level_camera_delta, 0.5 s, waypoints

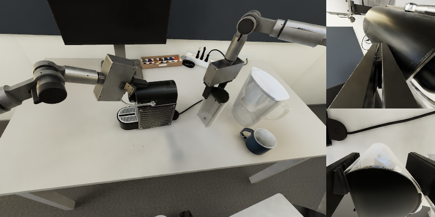R 276 478 501, -1 100 0, 89 1 45, 69. L -31 398 437, 74 48 48, -41 88 -25, 0. Base. Head -20 52. Camera 639, 8 77 63, 99 -11 0

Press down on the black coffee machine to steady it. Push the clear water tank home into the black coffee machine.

R491481501499502500459 L500503500499500501500 E500500
